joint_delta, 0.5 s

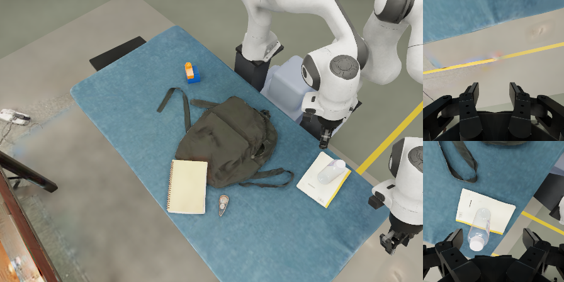R joints 20 26 45 -99 -10 124 84, 314 350 264, -10 19 -98, -89 -46 1, 85. L joints 5 6 37 -123 23 149 85, 455 703 284, 12 45 -88, -96 27 1, 44. Camera 907 426 1093, -30 -35 -89, -75 66 0

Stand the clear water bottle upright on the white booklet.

done
